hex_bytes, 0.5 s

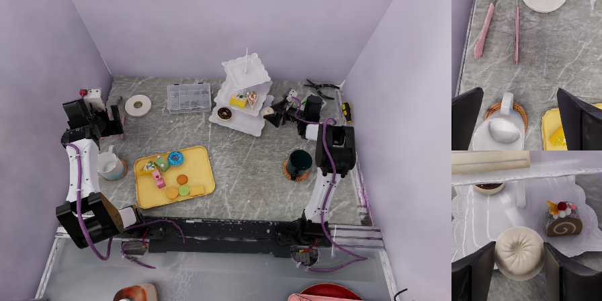R 197 886 649, -85 16 51, 51 -3 86, 53. L -417 779 504, -10 64 76, 99 0 13, 82. Camera 972, 1 89 46, 100 -1 0

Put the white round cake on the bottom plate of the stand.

72D7EE91981B80F7F1897800800800800800800175
